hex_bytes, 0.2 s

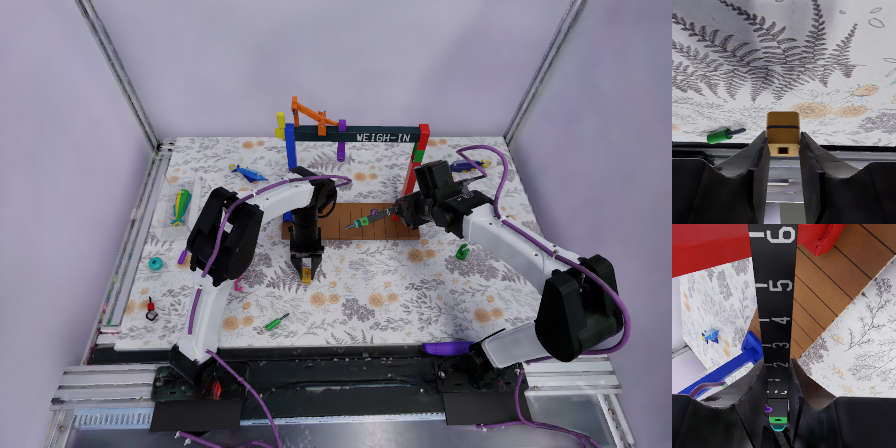R 173 735 560, -9 74 67, 36 65 -67, 16. L -52 851 441, 0 97 -26, 100 2 5, 22. Camera 899, 2 82 57, 100 -2 0

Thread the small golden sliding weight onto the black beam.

800800800800800800FFF81580984D7FC7F87EDFFF
